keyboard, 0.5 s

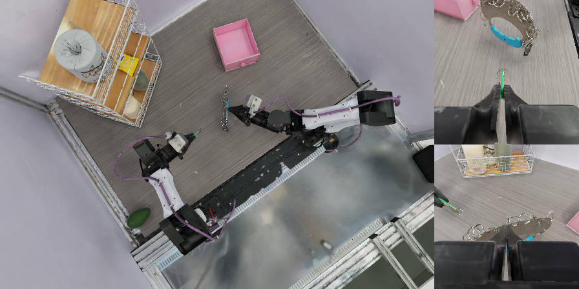R 49 1020 249, -91 12 40, 41 1 91, 2. L -99 1057 151, 73 24 64, 66 -3 -75, 3. Camera 1181, 0 99 11, 100 0 0

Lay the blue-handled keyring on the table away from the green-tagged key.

R> a55 f21 w4 k4 q4 l10 x2 L> a37 f18 s31 q11 x3
